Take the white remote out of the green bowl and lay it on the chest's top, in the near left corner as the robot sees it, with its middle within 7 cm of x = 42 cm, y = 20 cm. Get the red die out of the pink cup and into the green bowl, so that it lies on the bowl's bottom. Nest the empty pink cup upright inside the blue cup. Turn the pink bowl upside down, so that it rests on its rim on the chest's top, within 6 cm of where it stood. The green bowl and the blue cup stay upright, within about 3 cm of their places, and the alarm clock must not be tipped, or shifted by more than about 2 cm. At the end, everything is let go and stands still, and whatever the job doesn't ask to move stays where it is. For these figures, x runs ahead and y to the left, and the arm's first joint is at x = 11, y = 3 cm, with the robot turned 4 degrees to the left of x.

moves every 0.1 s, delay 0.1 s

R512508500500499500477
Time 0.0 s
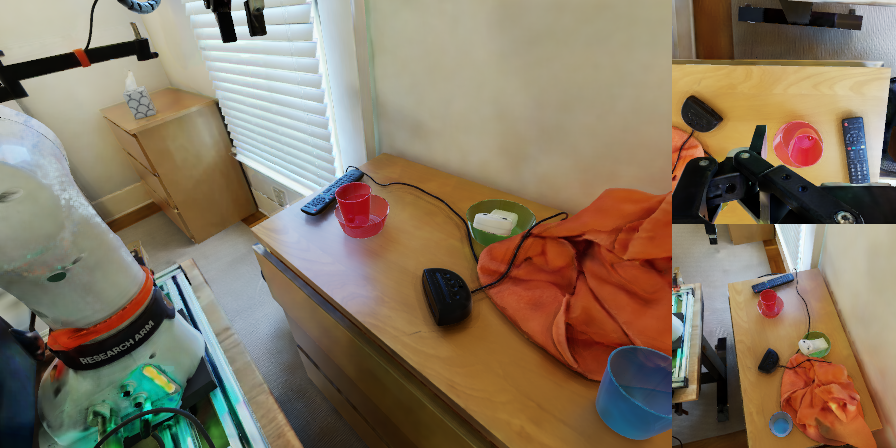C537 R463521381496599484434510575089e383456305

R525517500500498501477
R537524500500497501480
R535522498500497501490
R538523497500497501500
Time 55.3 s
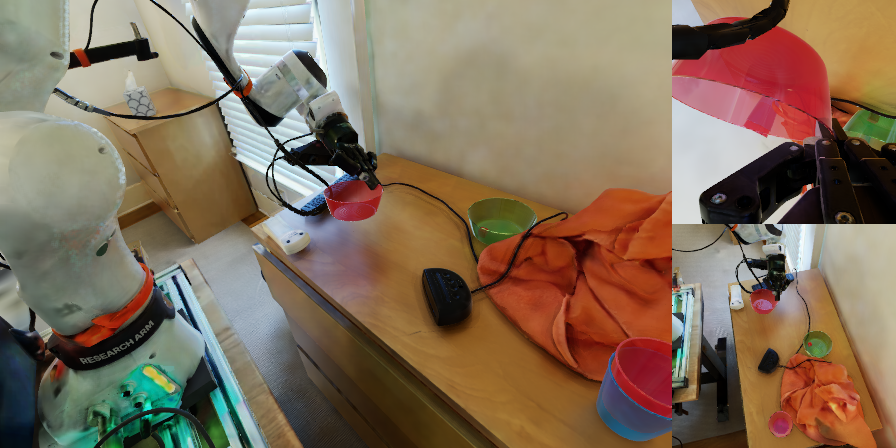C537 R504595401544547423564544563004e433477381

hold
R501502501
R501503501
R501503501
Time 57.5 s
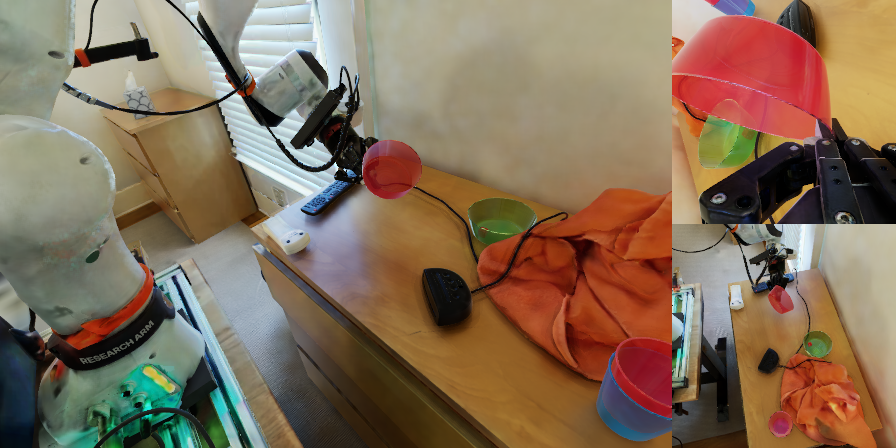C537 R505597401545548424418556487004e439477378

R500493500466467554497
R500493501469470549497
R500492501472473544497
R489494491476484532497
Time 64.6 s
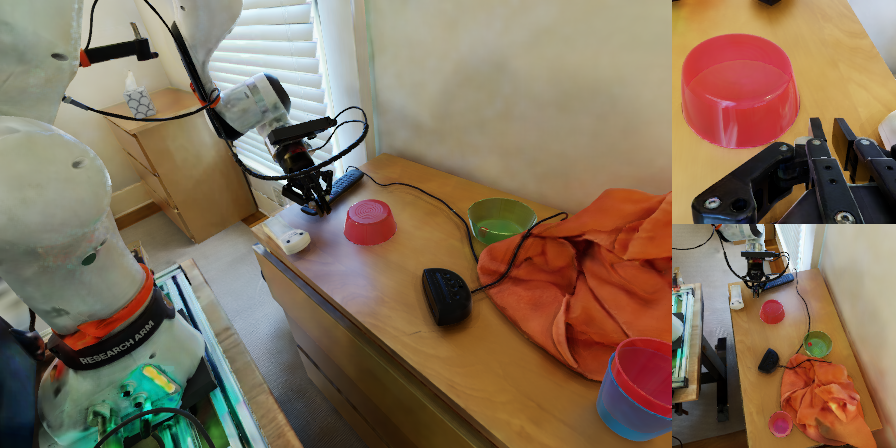C537 R476609402542553426416490446014e437478379

R500495501
R501497500
hold
R501501498
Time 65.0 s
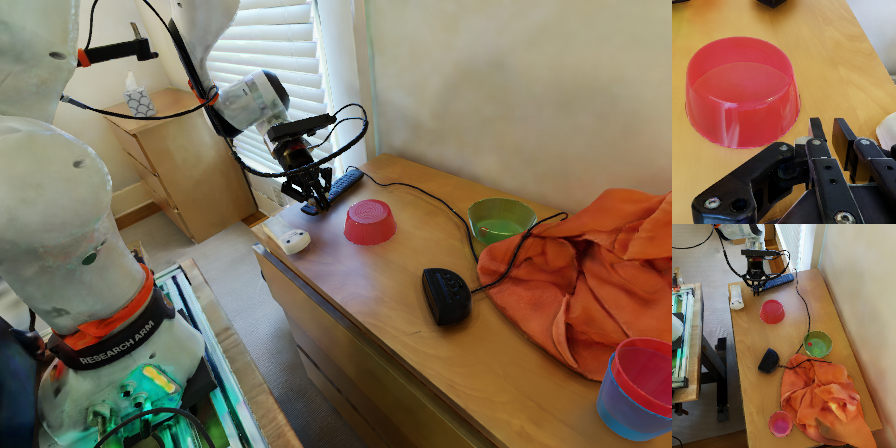C537 R476608403542553426417490445014e437477379

R500501498
R500501498
hold
hold
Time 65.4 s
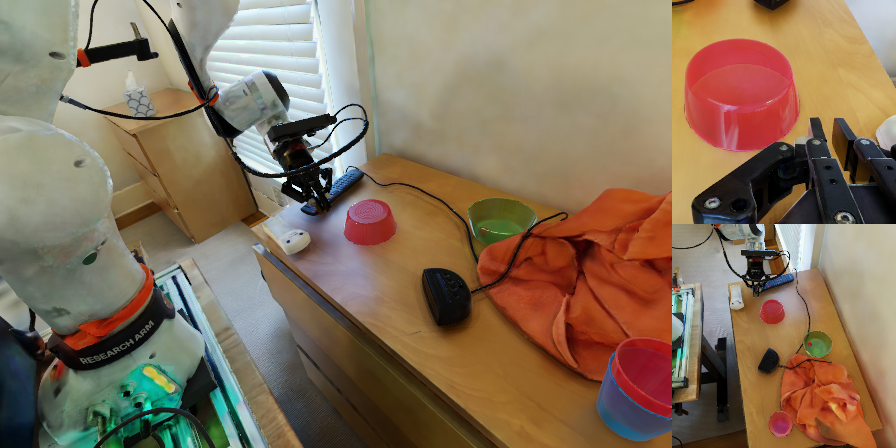C537 R476608402542552426417489445014e437477379

hold
hold
R498482505501500500540
R495463508501500500540
R493445510501500500540
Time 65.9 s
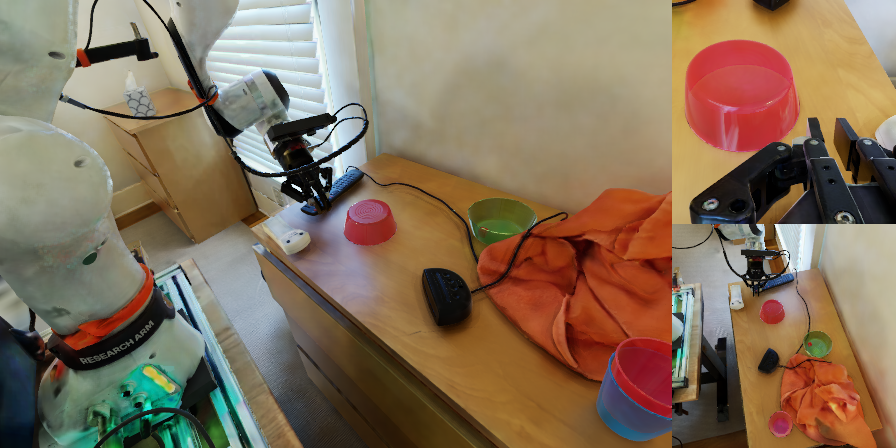C537 R476605403542552426417490446026e435475377

R491434512500499500540
R490431512500499500540
R490432511500499500540
R493454506500500500535
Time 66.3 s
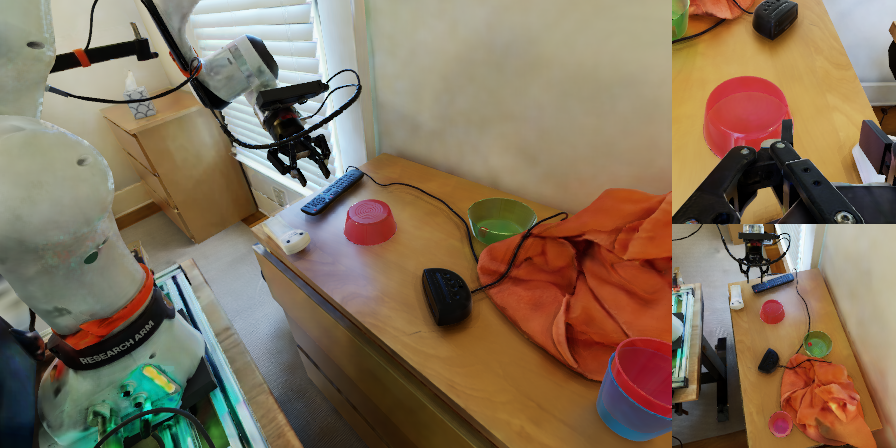C537 R473586406543553427417491445063e431468371

R496474503500500500525
R499492501499500501516
R500501499498500501507
R499503498
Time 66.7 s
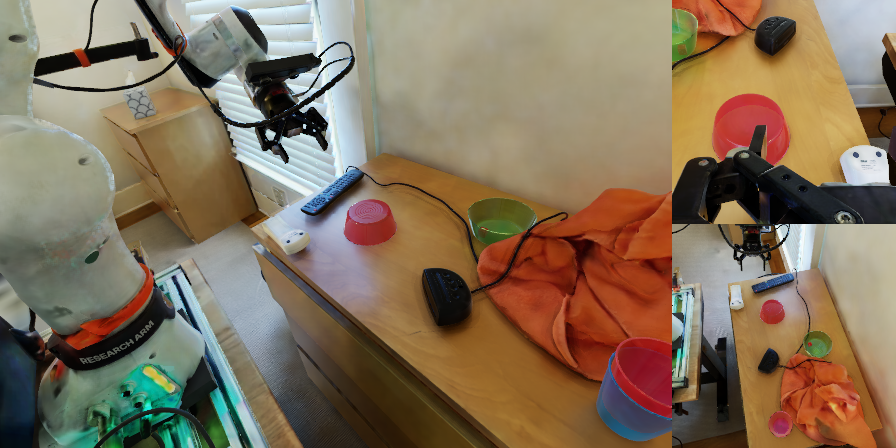C537 R473579408543554427417491445089e428464367

R500503499
R500502501
R500502502
R501502502
